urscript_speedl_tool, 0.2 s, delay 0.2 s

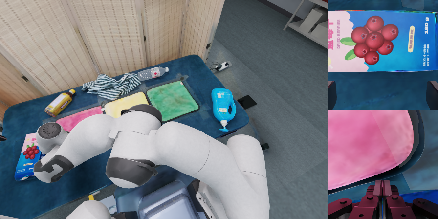R -585 788 243, -50 86 0, -1 -1 -100, 1. L -732 658 226, 14 99 2, 21 -1 -98, 85. Camera 817, 0 83 55, 100 0 0

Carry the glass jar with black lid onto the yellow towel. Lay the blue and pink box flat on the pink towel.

speedl(in_tool([0.000, 0.000, 0.000, 0.00, 0.00, 0.00]), a=5) # right
rq_move(254) # right
speedl(in_tool([0.000, 0.000, 0.000, 0.00, 0.00, 0.00]), a=5) # left
rq_move(0) # left
